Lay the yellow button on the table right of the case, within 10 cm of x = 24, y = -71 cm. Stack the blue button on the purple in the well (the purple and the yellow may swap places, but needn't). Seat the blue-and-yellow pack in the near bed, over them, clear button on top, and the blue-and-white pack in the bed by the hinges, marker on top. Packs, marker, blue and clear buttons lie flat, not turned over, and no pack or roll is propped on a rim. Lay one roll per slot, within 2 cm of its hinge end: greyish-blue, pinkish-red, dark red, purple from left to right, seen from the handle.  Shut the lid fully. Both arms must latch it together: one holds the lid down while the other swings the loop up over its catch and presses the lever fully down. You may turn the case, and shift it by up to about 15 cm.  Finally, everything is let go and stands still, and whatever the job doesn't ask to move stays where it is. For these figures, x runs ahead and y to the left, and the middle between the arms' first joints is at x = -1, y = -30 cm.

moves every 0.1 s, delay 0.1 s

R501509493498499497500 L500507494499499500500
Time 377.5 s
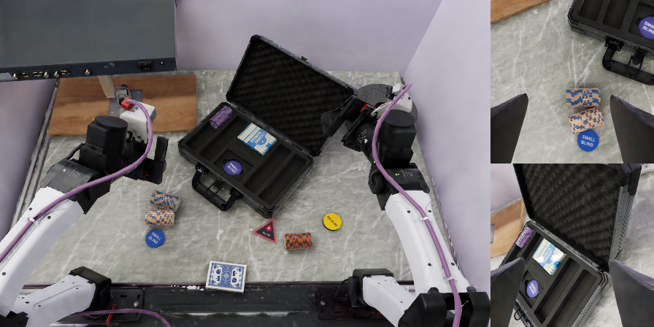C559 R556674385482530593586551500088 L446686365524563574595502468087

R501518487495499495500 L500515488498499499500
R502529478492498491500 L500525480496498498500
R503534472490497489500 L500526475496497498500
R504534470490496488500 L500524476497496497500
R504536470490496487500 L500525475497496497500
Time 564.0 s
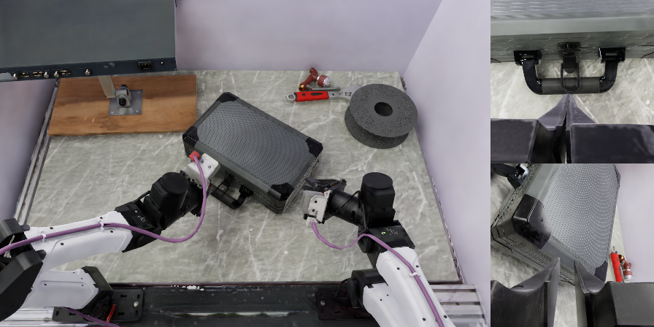C559 R537699356423532555517427566016 L483712359553544572580502440000

R504488517477524507500 L501517504504496493500
R503488518478524507500 L500504503504497493500
R503487521480525507500 L500493503504497493500
R502486522481525507500 L498495501502498494500
R501485523483526507500 L496500499501498496500
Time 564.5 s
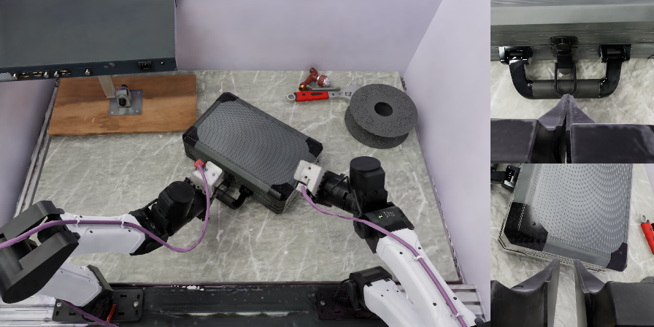C559 R536698359434545560537451579016 L485718360553540574581502441000

R500484524483526507500 L495502498500498497500
R499484524484526507500 L496502498
R498483524485526507500 L497500500
R497484524486526507500 L498499501
R495487523486526507500 L498499501
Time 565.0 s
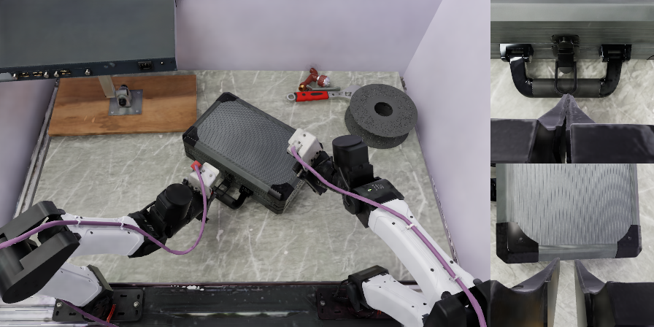C559 R535698365447559562560474576016 L484719360553539575582500442000

R494490523487527507500
R492492523488528507500
R490495523490529507500
R488498523492530507500
R488500522494529506500
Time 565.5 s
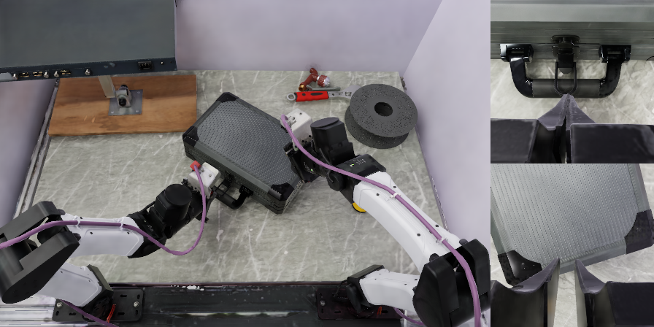C559 R532700370462570561580492560016 L484719359554538575582499442000

R488501522496529506500
R492502521499524505500
R494502520502518504500
R497497518505513503500
R496497518507508503500
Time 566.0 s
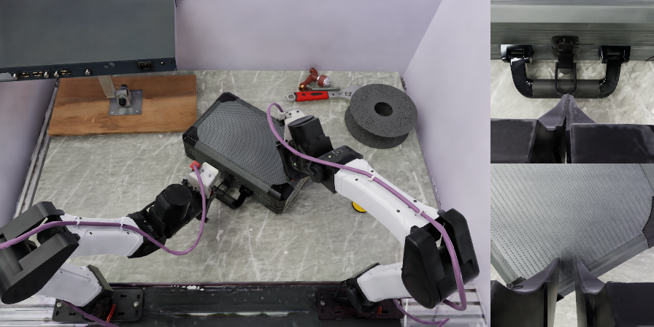C559 R529707372475576560592500539016 L484718359554538575582499442000

R495498516507505502500
R496502515507504501500
R497506512505503500500
R497506512505503500500
R497503512505503501500
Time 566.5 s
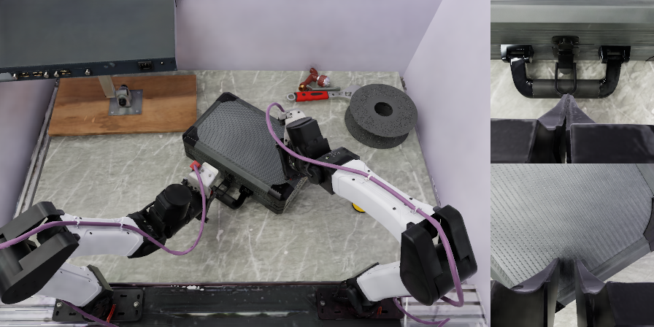C559 R528708374476574562594500535015 L484718359554538575582499442000

R498507510504503500500
R499510508503502499500
R500511507503502499500
R500511505501502498500
R501511503500502498500
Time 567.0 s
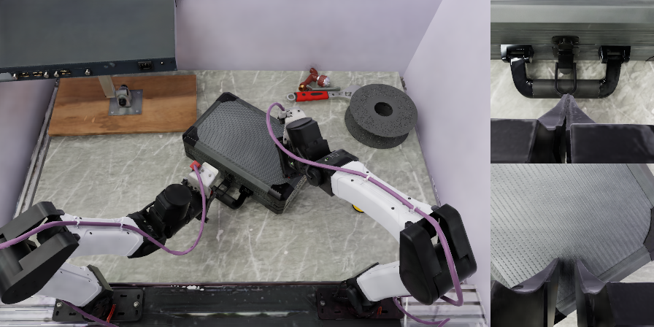C559 R527708376475571566594501535015 L484718359554538575582499442000

R502511502499502497500
R502511502499502497500
R502511502499502497500
R503511501499502497500
R503511498498501497500
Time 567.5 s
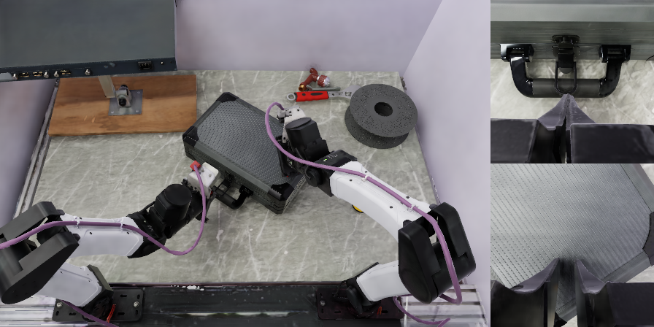C559 R527708377475570567594501534015 L484719359554539575582499442000

R504511496497501497500
R504511496497501498500
R504511496497501498500
R504511496496501498500
R504511495496501498500
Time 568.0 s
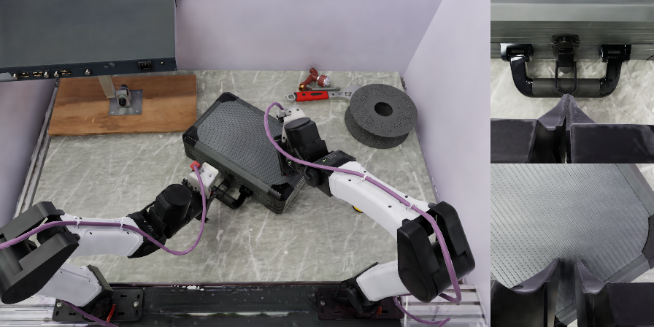C559 R526708378476569569594500534015 L484719359554539575582499442000

R505511495496501498500
R504511494496500498500
R504511494496500497500
R504511494496500497500 L500503500
R505511494496500497500 L500507500
R504511494496500497500 L500513501
R505511494496500498500 L499519501
R505511494496500498500 L499523502
R504511494496500497500 L500520503
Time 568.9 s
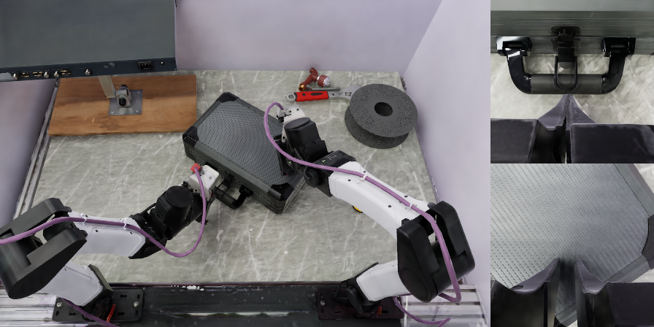C559 R526708378476568569594500533015 L483723359553540575582500442000

R504511493495500497500 L501515505502500498500
R505511493495500497500 L503512505503501497500
R505511494495500497500 L503510506503501497500
R505511493495500497500 L504509507503501497500
R505511493495500497500 L507504508503501497500
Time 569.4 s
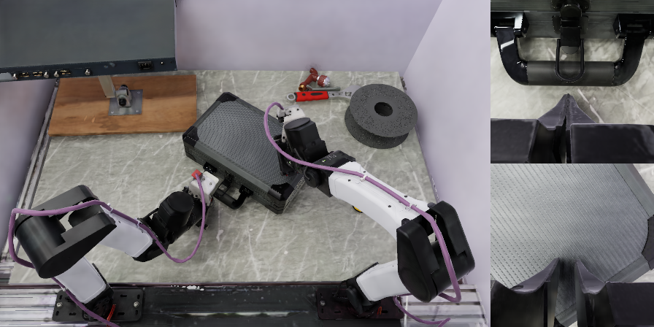C559 R526708378476568569594500533015 L482731360551542575582500443000

R505511493495500497500 L509499509503502497500
R505511493495500497500 L510495510502502497500
R505511493495500497500 L510494511502502498500
R505511493495500497500 L511492510502502498500
R505511493495500497500 L510491508
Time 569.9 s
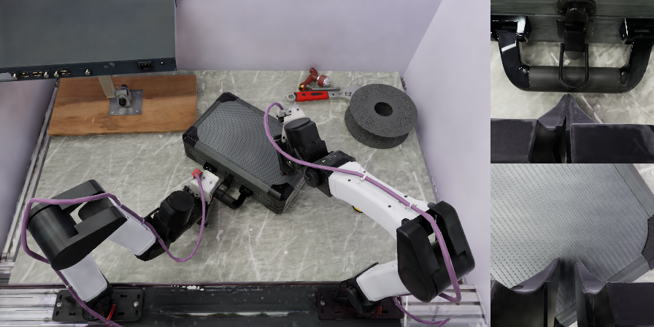C559 R526708378476568569594500533015 L483731362551540576583500444000

R505511493495500497500 L509491506
R505511493495500497500 L508489505
R505511493495500497500 L509485507
R505511493495500497500 L509481508
R505511493495500497500 L510482509500502499500
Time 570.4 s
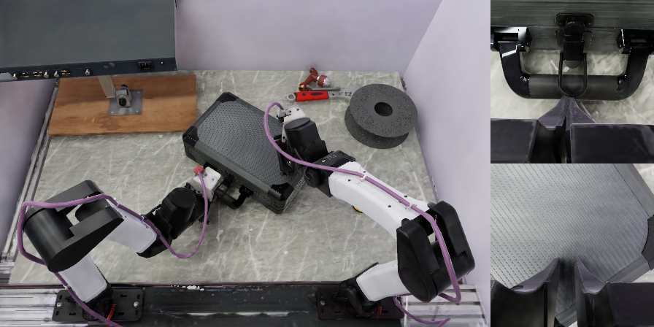C559 R526708378476568569594500533015 L484729363551540576583500444000

R504511493495500497500 L510482509
R505511493495500497500 L511483509499502500500
R505511494495500497500 L509486508
R505511493495500497500 L509489507497502501500
R505511493495500497500 L508491506496502502500
